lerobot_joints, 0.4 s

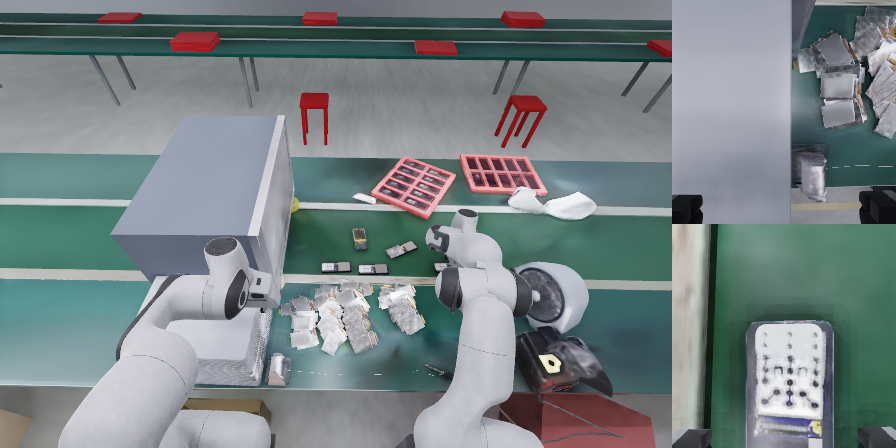R joints -10 58 -6 -76 4 127 -64, 685 -469 26, -12 -1 -99, 99 4 -12, 69. L joints -1 -37 0 -160 0 121 45, 322 273 302, -3 -1 -100, -1 -100 1, 78. Camera -96 17 1131, 67 0 -74, 1 -100 1
{"right_j1.pos": -10.4, "right_j2.pos": 58.1, "right_j3.pos": -6.0, "right_j4.pos": -75.7, "right_j5.pos": 4.1, "right_j6.pos": 127.1, "right_j7.pos": -64.0, "right_grip.pos": 89, "left_j1.pos": -1.0, "left_j2.pos": -37.3, "left_j3.pos": 0.1, "left_j4.pos": -160.0, "left_j5.pos": -0.4, "left_j6.pos": 120.6, "left_j7.pos": 44.6, "left_grip.pos": 100}

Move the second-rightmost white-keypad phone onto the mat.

{"right_j1.pos": -10.9, "right_j2.pos": 58.6, "right_j3.pos": -5.8, "right_j4.pos": -75.4, "right_j5.pos": 4.0, "right_j6.pos": 127.4, "right_j7.pos": -64.2, "right_grip.pos": 90, "left_j1.pos": -1.0, "left_j2.pos": -37.3, "left_j3.pos": 0.1, "left_j4.pos": -160.0, "left_j5.pos": -0.4, "left_j6.pos": 120.6, "left_j7.pos": 44.6, "left_grip.pos": 100}
